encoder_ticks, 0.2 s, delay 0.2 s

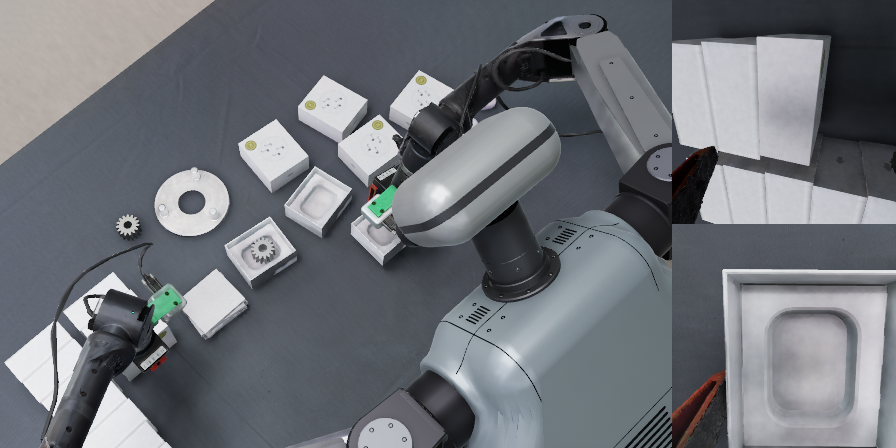R joints 19 143 -52 -25 -70 1, 324 -88 71, 0 34 -94, 100 0 0, 82. L joints -33 114 -58 22 77 27, 419 374 145, 25 1 -97, -97 -6 -25, 91. Camera -81 399 1390, 32 -28 -90, -66 -75 0
2260,3675,1457,1763,1247,2061,82,1673,3346,1390,2295,2926,2361,91

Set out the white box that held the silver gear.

2262,3676,1460,1764,1243,2066,41,1673,3346,1390,2295,2926,2361,91
